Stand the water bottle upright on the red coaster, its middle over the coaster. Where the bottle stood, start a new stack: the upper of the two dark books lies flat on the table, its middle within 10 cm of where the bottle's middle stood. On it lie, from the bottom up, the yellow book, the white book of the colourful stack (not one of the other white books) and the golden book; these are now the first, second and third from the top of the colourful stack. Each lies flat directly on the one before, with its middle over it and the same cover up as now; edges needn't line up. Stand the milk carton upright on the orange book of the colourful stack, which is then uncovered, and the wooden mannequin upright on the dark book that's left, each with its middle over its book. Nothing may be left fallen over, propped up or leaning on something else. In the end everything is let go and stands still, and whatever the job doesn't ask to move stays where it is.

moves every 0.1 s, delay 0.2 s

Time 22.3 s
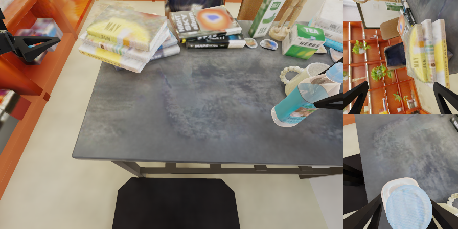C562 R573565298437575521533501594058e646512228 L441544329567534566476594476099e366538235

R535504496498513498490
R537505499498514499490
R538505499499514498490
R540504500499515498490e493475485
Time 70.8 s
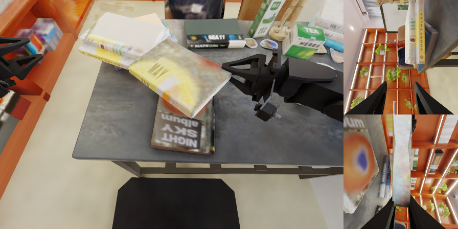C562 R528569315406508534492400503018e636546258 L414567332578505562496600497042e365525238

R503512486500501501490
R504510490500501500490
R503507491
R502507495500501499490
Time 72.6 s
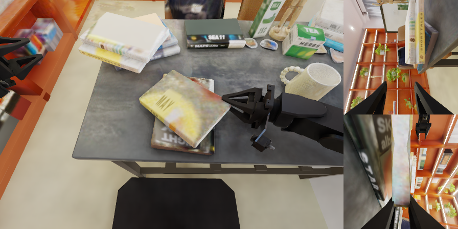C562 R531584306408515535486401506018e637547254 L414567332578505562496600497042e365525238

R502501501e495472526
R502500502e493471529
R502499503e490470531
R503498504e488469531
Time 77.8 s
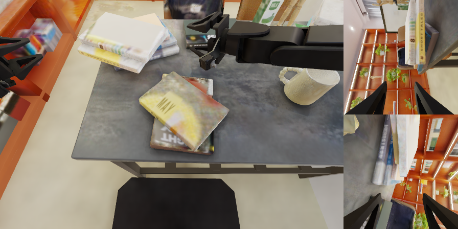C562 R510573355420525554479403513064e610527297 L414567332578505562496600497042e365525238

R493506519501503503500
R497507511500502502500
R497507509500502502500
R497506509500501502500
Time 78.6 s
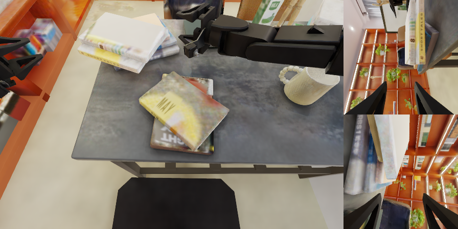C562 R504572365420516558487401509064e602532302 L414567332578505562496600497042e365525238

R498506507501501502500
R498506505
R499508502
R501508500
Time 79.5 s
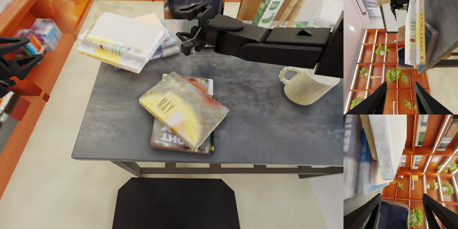C562 R502573368420512558490401508064e599534303 L414567332578505562496600497042e365525238

hold
hold
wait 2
R492506496500505500477
R486510494500509500477
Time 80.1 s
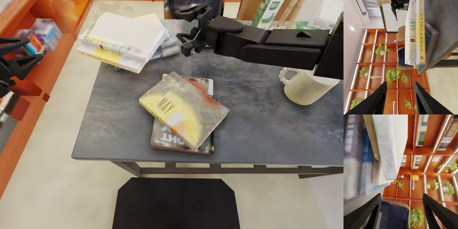C562 R502573369420512558490401508064e599535303 L414567332578505562496600497042e365525238

R484510488498503501489
R483506486499500501500
R488503493500503500500
R489504493
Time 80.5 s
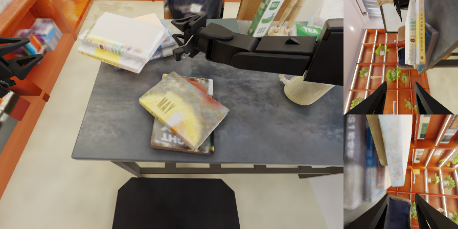C562 R499577368426513566490401508040e596538304 L414567332578505562496600497042e365525238

R487504491499499500500
R491504494
R491503495
R490503495
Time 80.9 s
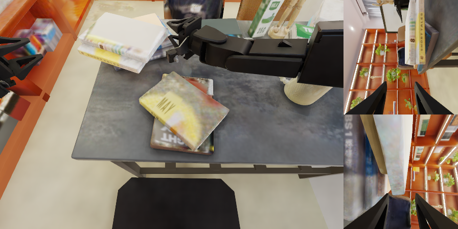C562 R496577368428512568491401508041e594539305 L414567332578505562496600497042e365525238

R491504496
R492504497
R494503497
R497503498
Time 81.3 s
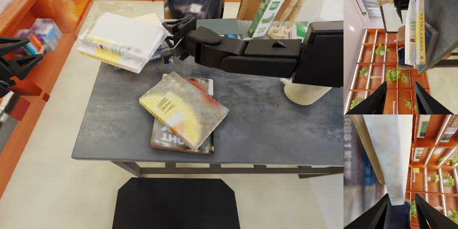C562 R492577366427512567491401509041e592540306 L414567332578505562496600497042e365525238

R500503498
R501503499
R501503499
R501503499
R501502499
R501502499
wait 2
R501501499500501500460
R500501500500501500460
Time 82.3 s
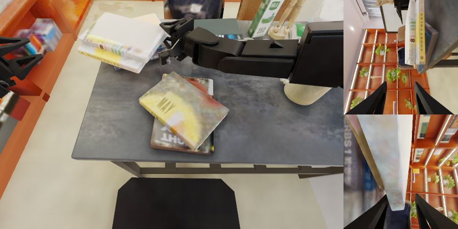C562 R491577366427512567491401509041e591540306 L414567332578505562496600497042e365525238

R500501499500500500475
R500501500500500500479
R500500500500500500479
R500500500500500500479
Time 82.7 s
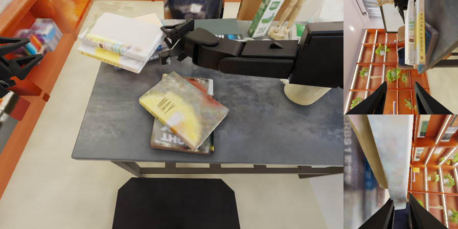C562 R491578366428512568491401509021e591540306 L414567332578505562496600497042e365526239

R500492500501500502490
R500483500503500503490
R500479501504500504490 L508509509501495499500
R500475500504500504490 L516519518501490499500
R500476501503500504490 L524523515500494497500
R501472501503500504490 L526524513500494497500
R503467503504500505490 L523524516501491498500
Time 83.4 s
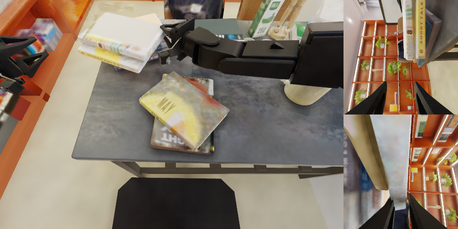C562 R491575365428509568493400507020e591540306 L417572339571503571498600499042e366531241

R502468504505500505490 L521518510500495497500
R506465502505500505490 L520519509500496498500
R507460497505498505490 L516518512501494499500
R516460487504496504490 L514514507500497498500
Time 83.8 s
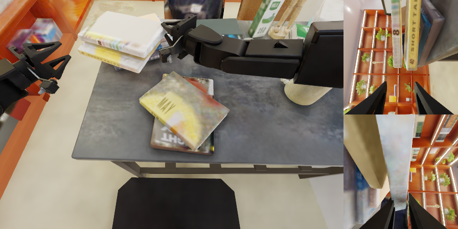C562 R492573364427508568495400506020e594539305 L423578345561500579499600500042e369540246

R520463480504494504490 L508509501
R519470480503494503490 L500504498
R519477479502495503490 L499503498
R519479475503494502490 L499503498
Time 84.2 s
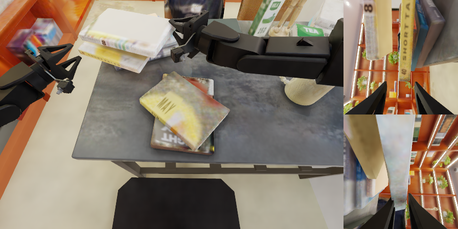C562 R499568359424506564496400505020e602536301 L427581347559498580502600501042e371544249

R520481474503494502490 L499503499
R522484476502495502490 L499502499
R522484475502495502490 L499502499
R521486474502495502490
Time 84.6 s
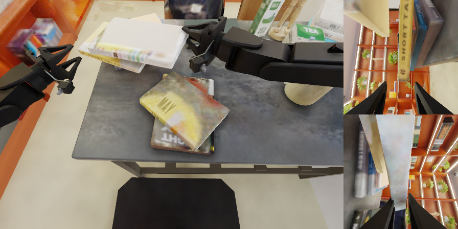C562 R508567349419507559495400506020e612533294 L427581347559499580501600501042e371544249

R521490474502496502490
R521493473501496502490
R520495473501496501490
R520499473501497501490
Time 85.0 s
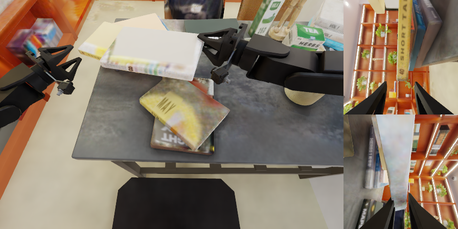C562 R518566338416507553494400504020e622531285 L427582346559499580501600500042e371544248

R519501473500497502490
R517502475500497502490
R516506476
R513507478501498501490
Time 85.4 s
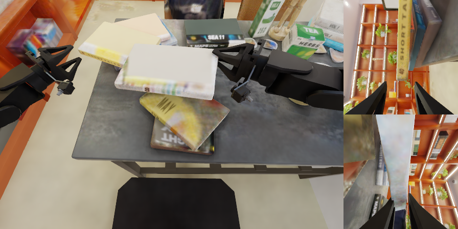C562 R527571328414509550493400505020e629531277 L427582346559499580501600500042e371544248

R509506482
R507503488
R504500490
R504500492
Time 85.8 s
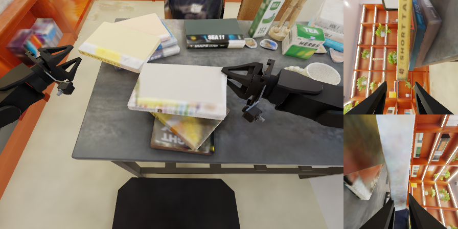C562 R532577321413510548492400505020e632532272 L427582346559499580501600500042e371544248

R503502495500500500490
R502500499
R501499500
R501496501
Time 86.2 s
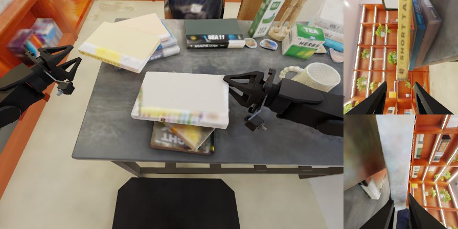C562 R533580318413511548491401506020e633533270 L427582346559499580501600500042e371544248

R500498502501500500490
R499498503
R499500503501500500490
R500501503
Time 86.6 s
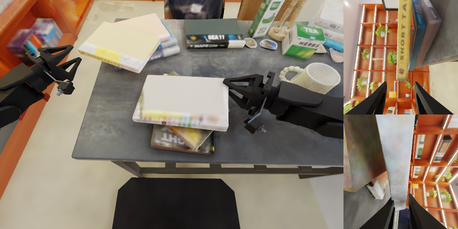C562 R533582317413511547490401506020e633534270 L427582346559499580501600500042e371544248

R499499502
R499499502
R499498502
R499498502
R499498502
R499498502
R499498502
R499499502
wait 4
R499499500500500500540 L507500504
R500499500500500500540 L515501508
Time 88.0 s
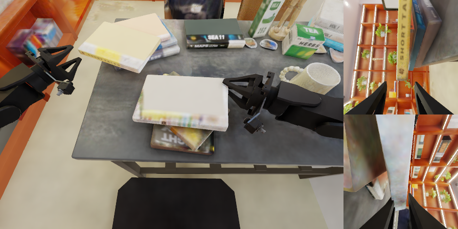C562 R533582317413511547491401506020e633534270 L427582346559499580501600500042e371545249

R498506501497500495535 L519499510
R496512503494500490514 L522495511501502498500
R496510504494500488500 L519491512502502498500
R496506504494499487500 L518487514504501499500
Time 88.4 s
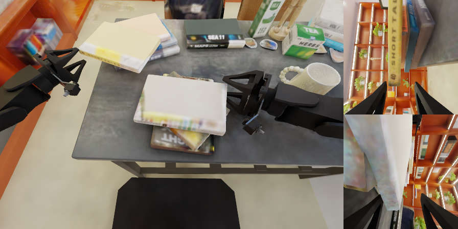C562 R533586317414518547484402510059e633534271 L430585347558502581499600498042e372546250

R502501502494499489500 L515485514504501499500
R508496504495499490500 L511485511503502498500
R519495506497499495500 L507485509503501499500
R526493507 L507486509503501499500
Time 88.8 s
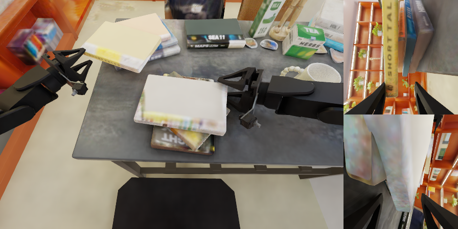C562 R533590320419538544467408519060e632529273 L433586349558502581500600498042e373549251

R532493512500503498500 L507486509503501498500
R528487516501504498500 L507486509503501498500
R519482515 L505489507
R515488511 L501492504
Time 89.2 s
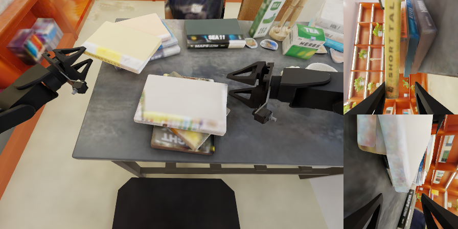C562 R541586322418540541465408520060e635524269 L435585350559501581500600499042e373549252

R511489513 L500494503
R507490514 L500496502
R505490514 L500497501
R504491512
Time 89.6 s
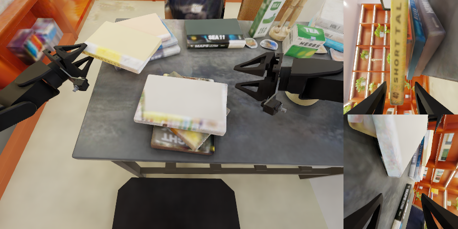C562 R543583325419541542465409520060e636521268 L435583351559500581500600500042e373549253

R504492511
R502491510
R501491510
R501492509
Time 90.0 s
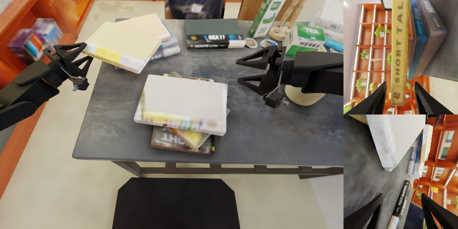C562 R544581328419541542465409521060e635520268 L435583351559500581500600500042e373549253

R502494507
R502496505
R502496504
R502496504
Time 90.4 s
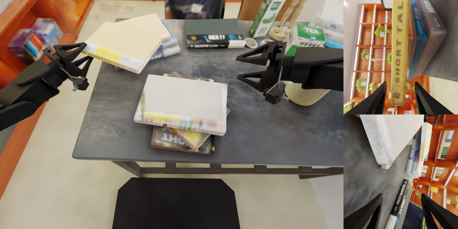C562 R544580329419541542465409520060e635520268 L435583351559500581501600500042e373549253

R502496504
R502496504
R501497503
R501499501
hold
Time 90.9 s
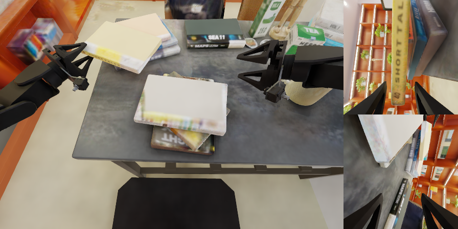C562 R545579330419541543465409520060e635519268 L435583351559500581501600500042e373549253

hold
R506498507495506502500 L500500500500500501460
R511496513490512504500 L500500500500500501460
R513494517491513504500 L500490500500500500474
R512494516491513505500 L499481500500500500483
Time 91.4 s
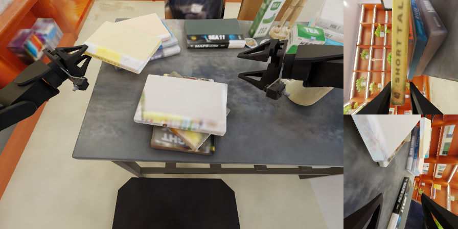C562 R546579332422542546470410531060e635519268 L435583351559499581500600500019e373548253

R514496516491514505500 L500472499501501500483
R515496515491514505500 L500466499502501500483
R515496516491514506500 L506461498504502499490
R516496516492514506500 L512460496504503499490
